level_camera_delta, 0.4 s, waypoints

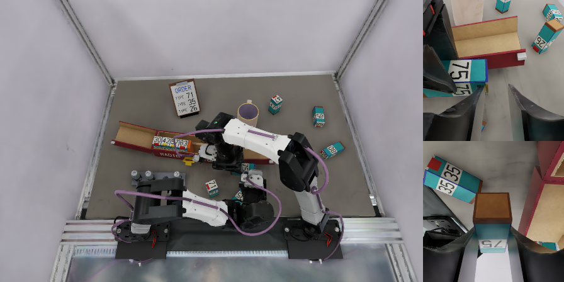R 67 852 361, 16 98 -11, 16 9 98, 35. L 124 841 324, 23 13 96, 96 -17 -21, 30. Camera 965, -4 87 49, 100 5 0

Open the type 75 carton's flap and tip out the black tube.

R500500500500500500489 L513502499501501502499
